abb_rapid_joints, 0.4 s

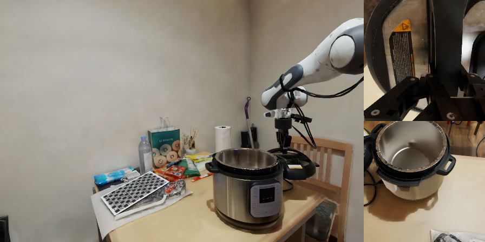R joints -35 43 -3 -76 2 118 -82, 581 -444 202, -4 1 -100, -71 71 3, 30. Camera 150 453 515, 82 -55 -15, -57 -82 -6
MoveAbsJ [-35.3,43.4,-2.6,-76.2,1.9,117.9,-81.9], vmax, fine, tool0;
g_MoveTo 29.8;

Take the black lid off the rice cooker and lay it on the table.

MoveAbsJ [-36.4,48.4,-1.7,-75.6,2.7,124.0,-83.7], vmax, fine, tool0;
g_MoveTo 0.6;
